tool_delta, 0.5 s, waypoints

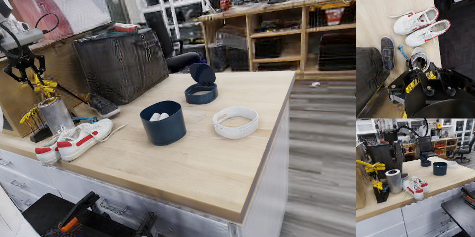R -566 193 825, 2 100 6, -70 5 -71, 33. Camera 431, -10 47 88, 98 21 0

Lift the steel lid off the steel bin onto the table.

R467507496502502488501
